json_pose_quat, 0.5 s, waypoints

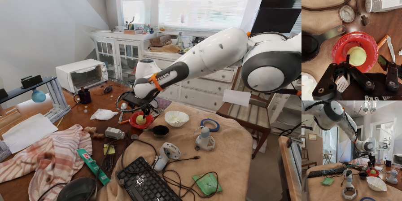R 814 -40 86, 18 0 -98, 98 9 18, 74. Camera 386 519 616, 45 -73 -52, -85 -52 0
{"arm": {"position": [0.814, -0.040, 0.086], "rotation": [0.069, 0.671, 0.736, 0.061], "gripper": 0.074}}

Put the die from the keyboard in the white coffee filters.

{"arm": {"position": [0.759, 0.056, 0.096], "rotation": [0.048, 0.715, 0.696, 0.036], "gripper": 0.055}}
